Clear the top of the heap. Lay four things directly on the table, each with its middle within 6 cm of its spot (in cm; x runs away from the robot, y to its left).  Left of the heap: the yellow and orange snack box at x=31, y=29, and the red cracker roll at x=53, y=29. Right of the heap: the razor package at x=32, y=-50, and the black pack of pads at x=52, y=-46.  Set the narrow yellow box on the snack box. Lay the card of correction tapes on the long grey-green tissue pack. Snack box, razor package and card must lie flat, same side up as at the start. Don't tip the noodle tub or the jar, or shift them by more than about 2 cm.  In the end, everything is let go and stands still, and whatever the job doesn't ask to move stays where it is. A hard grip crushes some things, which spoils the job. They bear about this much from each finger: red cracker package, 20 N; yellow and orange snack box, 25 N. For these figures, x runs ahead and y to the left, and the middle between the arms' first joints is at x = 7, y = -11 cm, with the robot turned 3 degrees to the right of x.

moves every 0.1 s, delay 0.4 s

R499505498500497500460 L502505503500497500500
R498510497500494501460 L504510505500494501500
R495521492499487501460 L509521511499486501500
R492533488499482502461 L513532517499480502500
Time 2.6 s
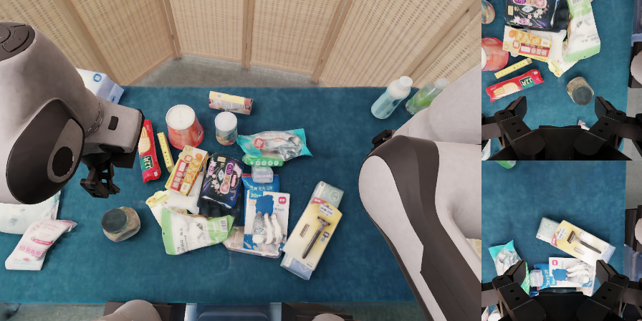C568 R564635289500600502491502400085e554553169 L438637298498600499491498400085e430552181

R489542485498477503477 L517543522498475502500
R487547483498475504488 L518549525497473502500
R487548482498474504500 L518551526496472502500
R488548482498473503500 L518551526496472501500
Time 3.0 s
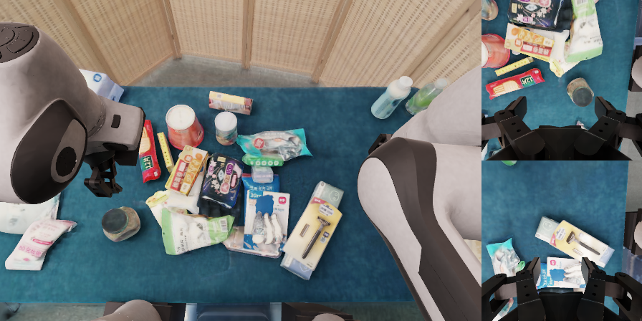C568 R563637289499600502497502400046e555553169 L439638299497600499498499400085e431551182

R488548482498473503500 L518549526496472501500
R489548483498473502500 L519546528497471501500
R490549483498472502500 L520545529497471501500
R491550484497472502500 L520545529497471501500
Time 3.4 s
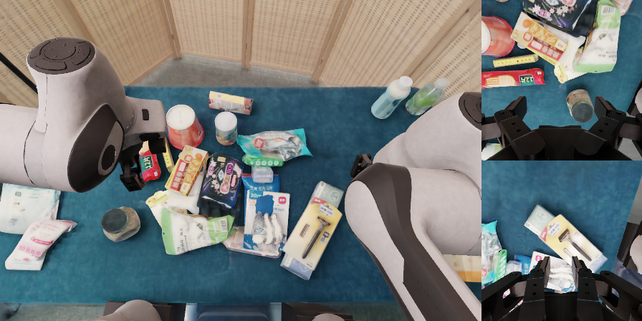C568 R560649284496600499521500402028e558553169 L444650305495600498524499403085e434547194

R491550484497472502500 L520546529497472501500
R491551484497473502500 L519546529497472501500
R491550485497473501500 L518547529497472502500
R492548485496474501500 L516546529497473503500
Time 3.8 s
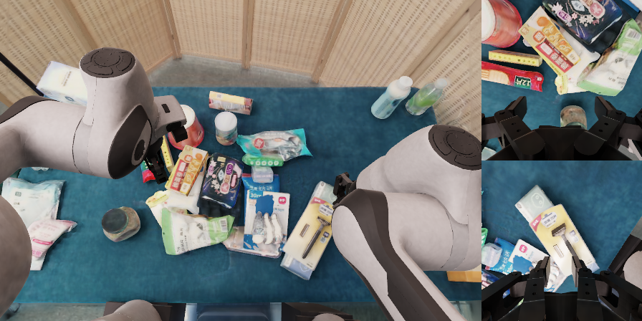C568 R556661279493600497546500411028e562552171 L449662311494600494550498413085e437545210

R495536489497481500500 L512535523498480502500
R497529492497485500500 L511532522498483502500
R499524494498488500500 L509528519499485502500
R499521495498489500500 L508525518500485502500
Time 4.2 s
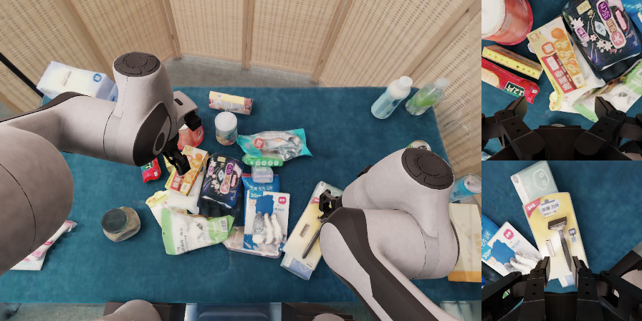C568 R553674275491599494567501426028e565550177 L455674317495599490573497431085e437545226

R500518495498491500500 L507521515500488502500
R500516496498493500500 L506520512500490502500
R501514497498494499500 L506518510500491502500
R501513498499495499500 L505517509500492502500
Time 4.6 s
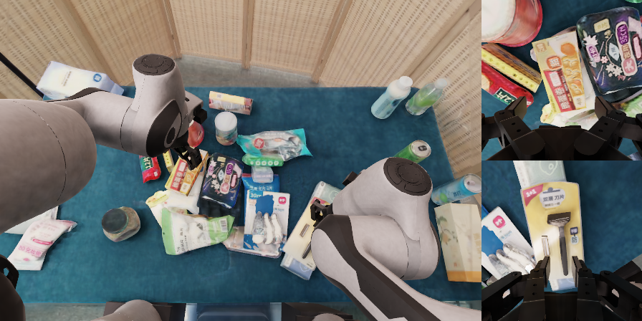C568 R552681273491599491577501436028e566548184 L458683322496599487584497446085e437548239

R502512498499495499500 L506516508500493501500
R502511498499495499500 L505516508500494501500
R502510497499496499500 L505516507500494501500
R502509497499497499500 L504516506500494502500
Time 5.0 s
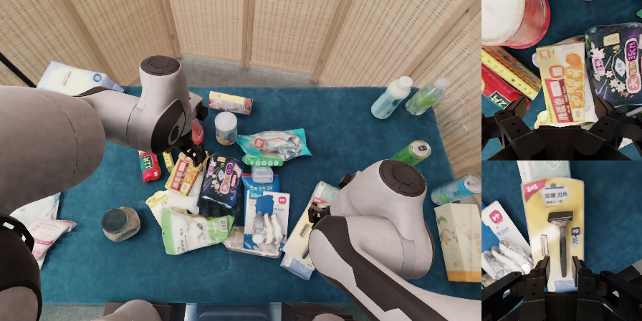C568 R551683272491599490580501440028e566547187 L459687325496599487590498455085e437550245

R501509497499497499500 L503514505500496502500
R501508497 L502511505
R501508497 L501509505
R501505498 L500507505
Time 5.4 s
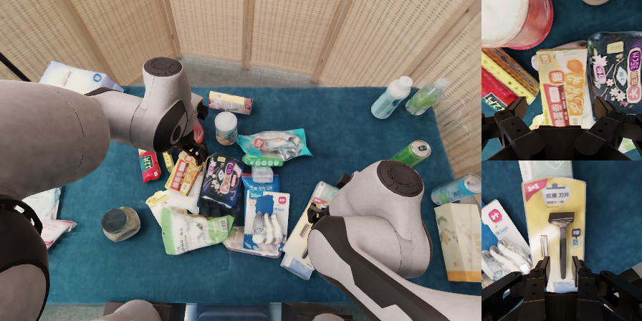C568 R551684272491599490582501442028e566547188 L460690326496599486592498461085e436551248

R501503500 L500506504
L500506504
L500506503
R500498501 L500505502
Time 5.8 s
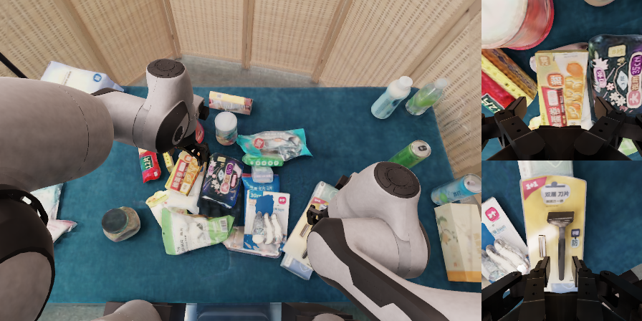C568 R551686271492599489583500444028e566546190 L461691326496599485593498464085e437552249

R500498501 L500503502
R500498501
R500498501
R500498501
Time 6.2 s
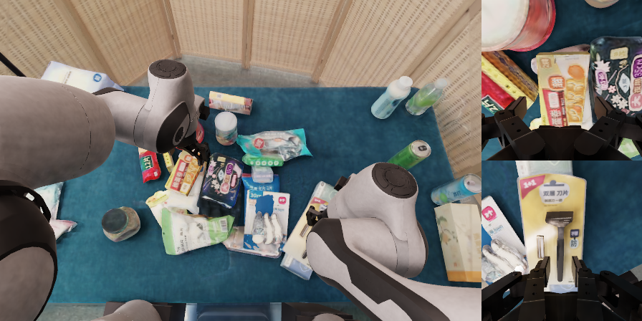C568 R552687271493599488583500444028e566546191 L461692327495599486593499464085e437552250

R500498501 L500498499
R500498501 L500499498
L500499498
L500499498
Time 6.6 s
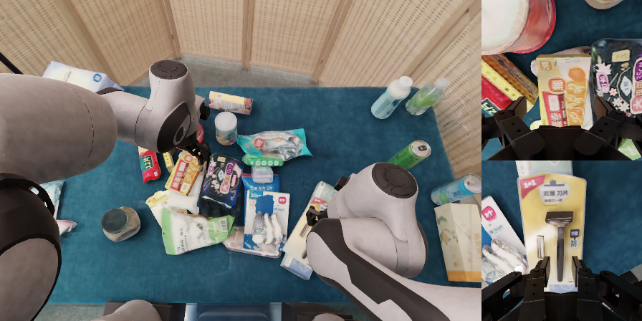C568 R552687271493599488583500444028e566546191 L461693327495599486593499464085e437553252

L499499498
L499499498
L499499498
L499499498
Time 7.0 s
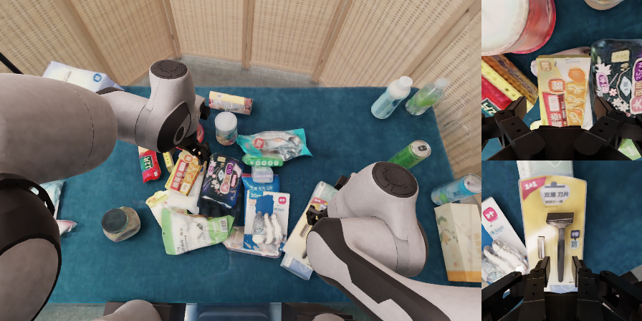C568 R552687272493599489583500444028e566546191 L461693327495599486593499464085e437553252

L499499498
L499499498
L499499498
L499499498
L499499499
L499498499
L499498499
L499498499
R500502500 L500501499
R500505500 L500504500
R500508500 L500508500
R500511500 L501510500
R500514500 L501513501
R500517500 L502515502500500499500
R499520499 L503516503
R499521499 L503518504
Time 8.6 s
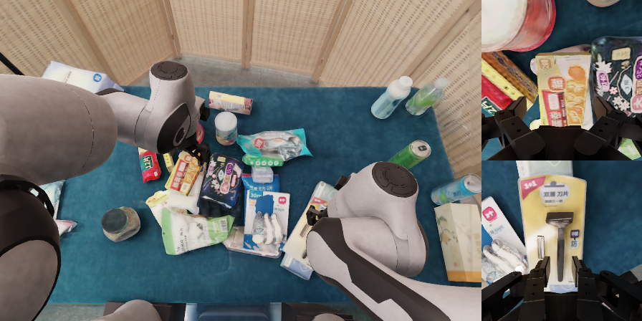C568 R552687271493599488583500444028e566546192 L460694326495599485593499464085e437553251

R499522499 L504519505500500498500
R500522499 L504520505
R500522499 L504521504
R500522499 L504521504
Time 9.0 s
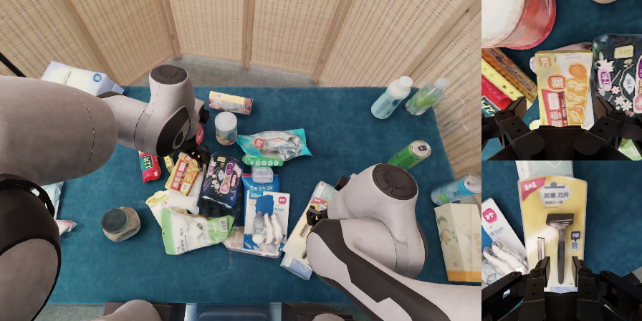C568 R552688272492599490583500444028e566546193 L460695326495599486593500464085e437553252

R499522499 L504521504
R499522499 L504520505
R498522499 L504520505500501499500
R499519499 L504517505
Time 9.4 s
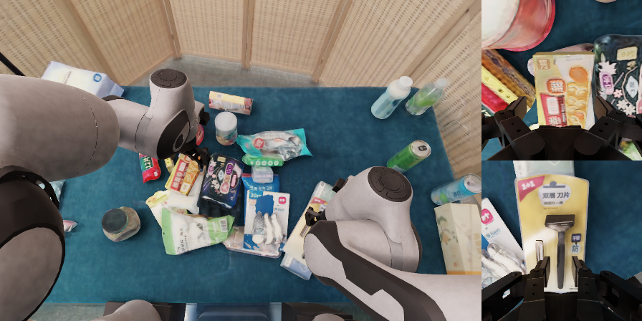C568 R552691272493599489583500445028e565545197 L460698326496599486593499464085e436554254

R499516498 L504514505
R500513499 L504512505
R499511500 L504510505
R499510500 L503509505
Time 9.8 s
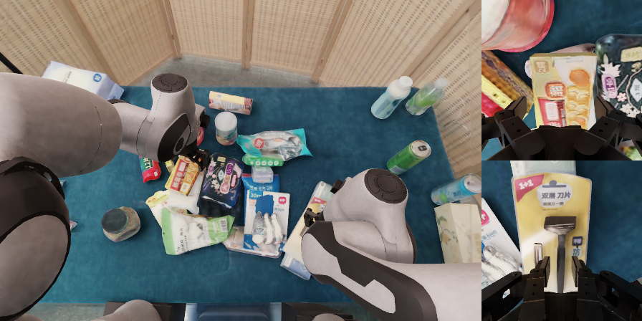C568 R552694272493599489583500445028e564545202 L460701325496599486593499464085e436555256

R499510500 L502507505
R500510499 L502504505
R501508499 L501501504
R501505499 L501499502
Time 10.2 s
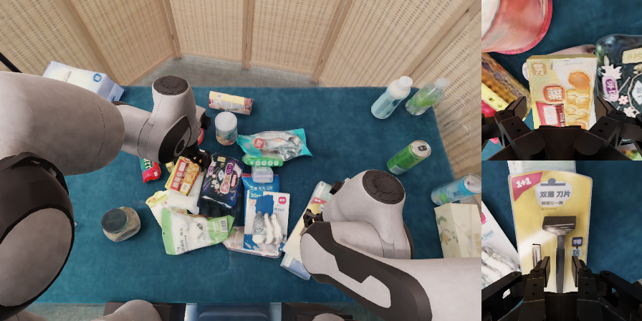C568 R552695272493599489583500445028e564545204 L461703325496599486593498463085e437556257

L500498500
R500498502 L499497499
R499497502 L499498498
R499497502 L499498498
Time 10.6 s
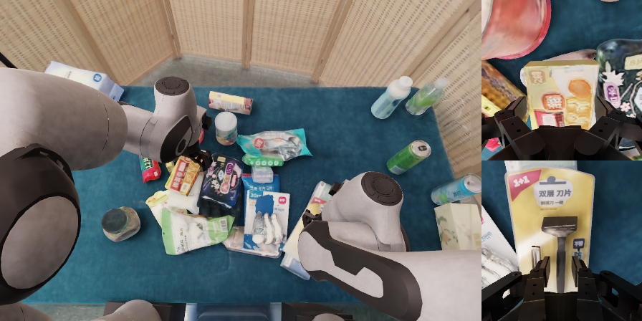C568 R552698271493599489583500444028e563545207 L461705327497599486593498463085e437558259

R499497502 L499498498
R499497501 L499498498
R499498500 L499498498
R499498499 L499498498
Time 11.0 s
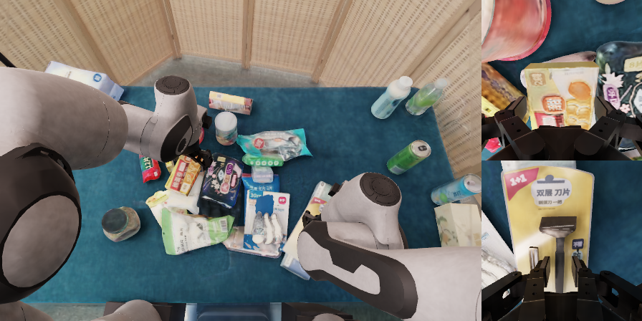C568 R552698271493599488583499444028e563545209 L461705327497599486593498463085e437558260

R499498499 L499498498
R499498498 L499498498
R499498499 L499498498
L499498498
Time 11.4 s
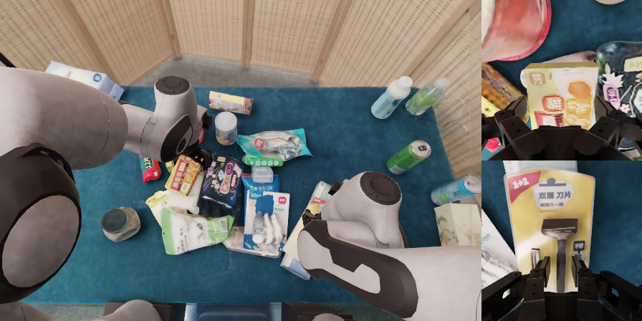C568 R552698272493599489583500444028e563545209 L461705327497599486593498463085e437558260

L499498498
L499498498
L499498498
L499498498
hold
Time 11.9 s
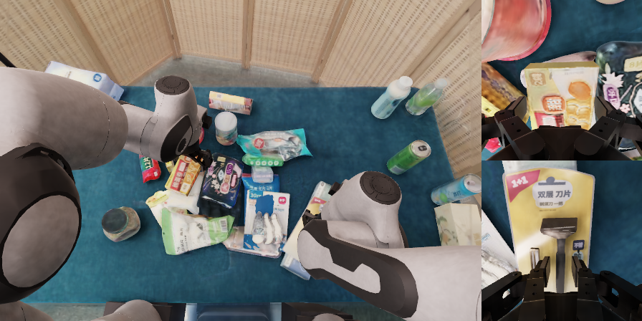C568 R552698271493599488583499444028e563545209 L461705327497599486593498463085e437558260

hold
hold
hold
hold
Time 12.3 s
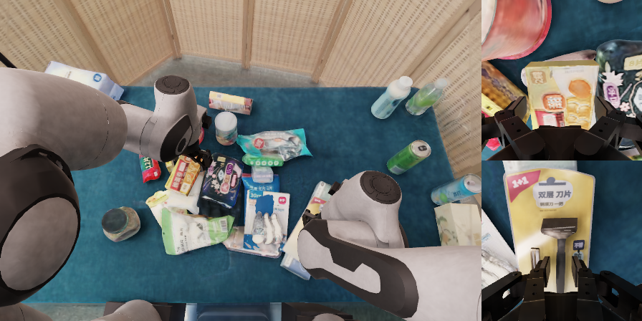C568 R552698272493599488583499444028e563545209 L461704327497599486593498463085e437557259

R500501498
R500501498
R500501498500501500472 L501501501500499500484
R500501498500501500472 L501501501500499500484
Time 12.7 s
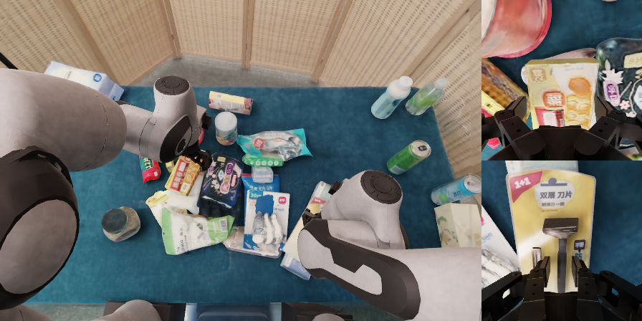C568 R552697272492599489583500444028e563545208 L461704326496599486593498463085e437557259

R500501498500501500475 L501501501500500500485
R500501499500501500490
R500501499500501500490
R500501498500501500490
R501501499
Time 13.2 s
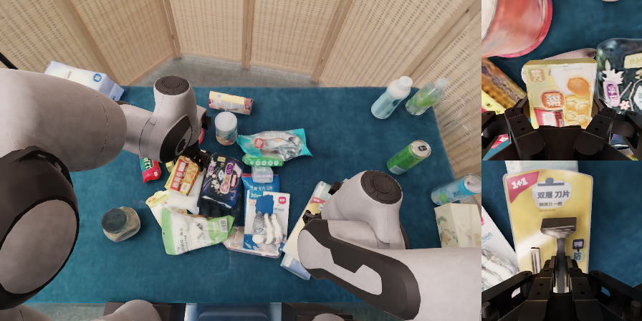C568 R552697272492599489583500444011e563545208 L461704326496599486593498464070e437557259

R501501498
R501501498
R501501498
R501501498
R501501498
R501501498
R501502497
R501502497
R501497497 L500496501
R501492497 L500490501
R501484496 L500480501
R501477495 L500470501
R501478495 L500464500
R502481496 L501463498
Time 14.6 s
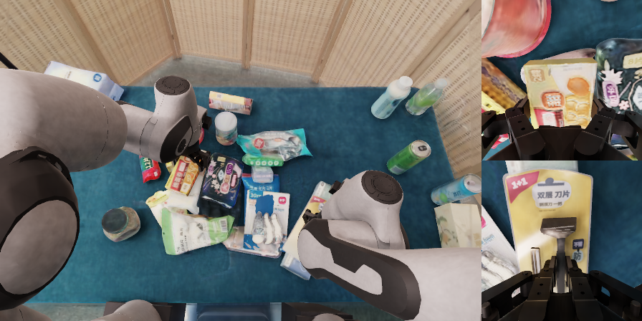C568 R551697272492599490582501443011e563545207 L461704326496599486593498463069e437557258

R503487496499498498490 L503467496
R504493495498498498490 L504473494
R504496494498498497490 L504478493500500497500
R505498495498498497490 L504483493499500497500
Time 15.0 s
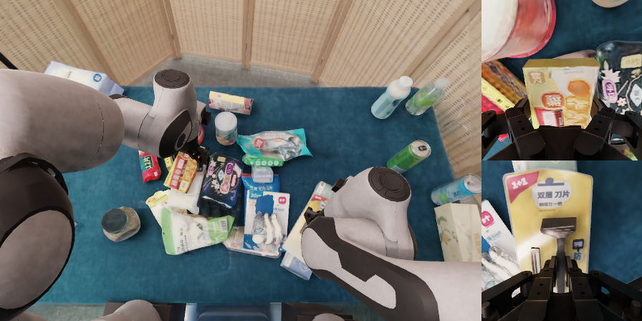C568 R551692273490599490582502442011e565545200 L460699328495599486593500463069e437555256

R505498496498498497490 L504485492499500497500
R505498496499498497490 L504485491499500497500
R505498497499498497490 L504484492499500497500
R505498497499498497490 L504485492499500497500
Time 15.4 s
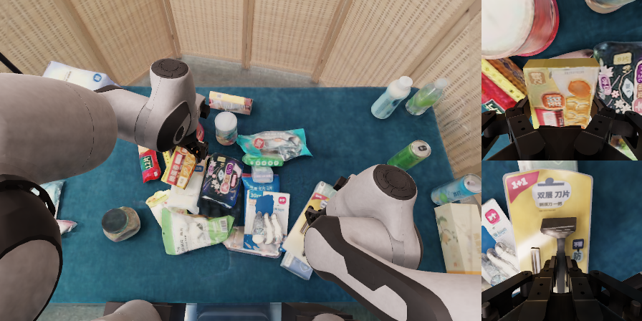C568 R550689272489599490582503442011e566545196 L460692329494599487593501463069e437553251

R505499497499498497490 L504487492499500497500
R504499498499498497490 L504490492499500497500
R503499499 L504492492499500497500
L504494492499500497500
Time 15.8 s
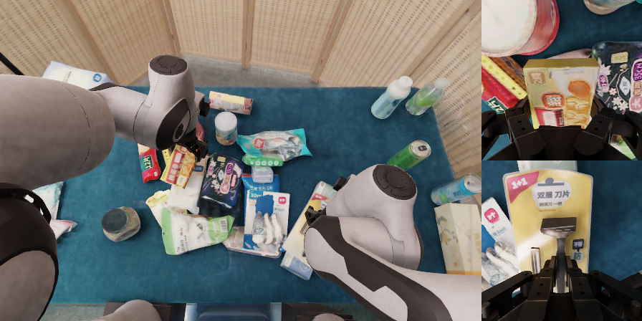C568 R550689272490599489582502442011e566545195 L460690329494599487593501464069e437552249

L504494492499500497500
L503494493
L500495494
L498497496
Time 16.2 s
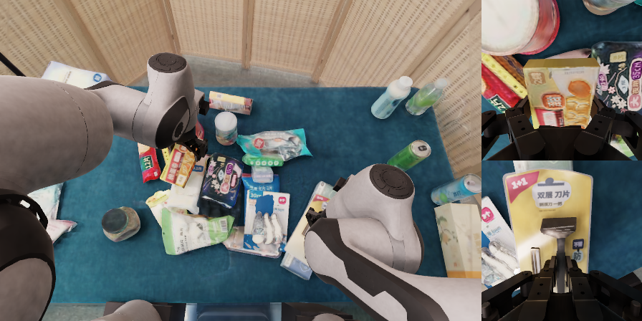C568 R552689271492599488583500444011e565545195 L460689328494599487593501464069e437552248

L497499499
L498501500
L500502501
L501502502
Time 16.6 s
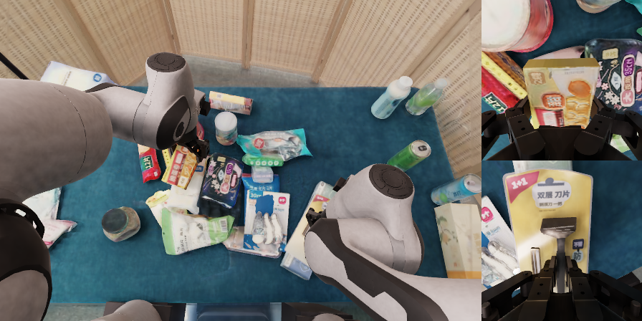C568 R552689271493599488583499444011e565545195 L462687327497599487593498464069e437551247

L502502502
L502502502
L502502502
L501502502
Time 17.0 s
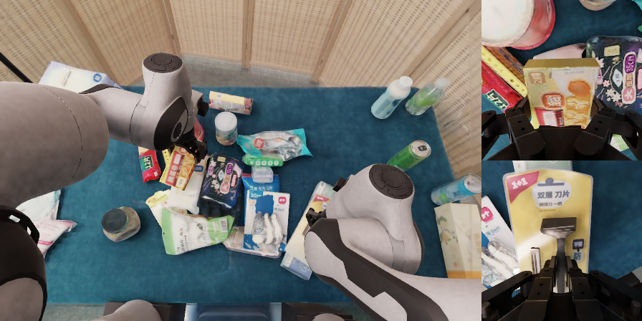C568 R552689271493599488583499444011e565545195 L461687326497599487593498464069e437550246

L501502502
L501502502
L501502502
L501502502
L501502502
L501502502
L501501502
L501501502
L501501503
L501500502
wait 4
R509499500 L499491499
R519499498 L499482499
